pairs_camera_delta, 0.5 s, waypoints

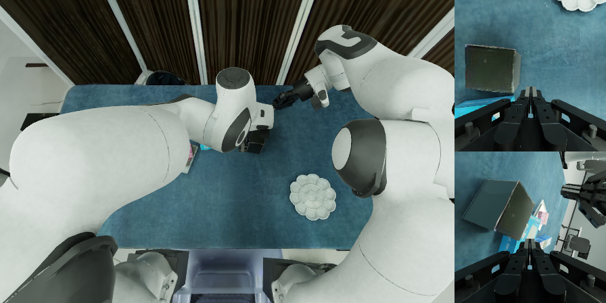R 156 -153 820, -81 45 38, -43 -3 -90, 1. L 62 -31 764, 15 37 92, -8 93 -36, 1. Camera 870, 0 -38 -92

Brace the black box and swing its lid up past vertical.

R: position x=-27 y=-25 z=+36 rotation rx=-9.1 ry=-4.4 rz=+8.2 grip=-1 | L: position x=+33 y=+9 z=+33 rotation rx=-1.2 ry=+1.4 rz=+0.6 grip=-1
